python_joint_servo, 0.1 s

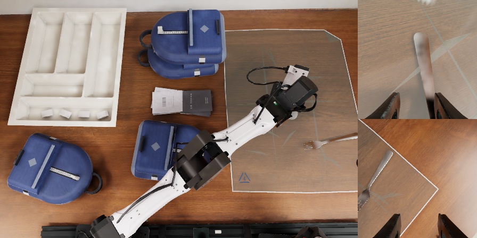R joints -46 60 58 -57 0 0, 184 -434 213, 35 -36 -87, -72 -70 0, 35. L joints -52 166 147 -22 -14 -27, 476 -276 19, 64 -42 -65, -38 -90 20, 32. Camera 59 55 896, 32 3 -95, 5 -100 -2
right.servo_j([-0.802, 1.046, 1.009, -1.003, -0.008, 0.000])
right.gripper.move(0.035)
left.servo_j([-0.906, 2.895, 2.565, -0.380, -0.244, -0.465])
left.gripper.move(0.032)

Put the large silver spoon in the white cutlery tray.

right.gripper.move(0.034)
left.servo_j([-0.909, 2.839, 2.526, -0.358, -0.189, -0.404])
